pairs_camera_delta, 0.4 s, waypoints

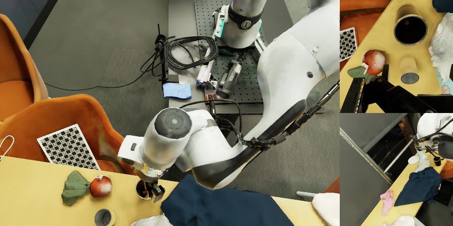R -87 217 672, -28 58 77, 50 77 -40, 88. Camera 899, -1 -46 -89

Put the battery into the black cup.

position x=-1 y=-2 z=-4 rotation rx=+0.5 ry=+0.6 rz=-0.5 grip=+1
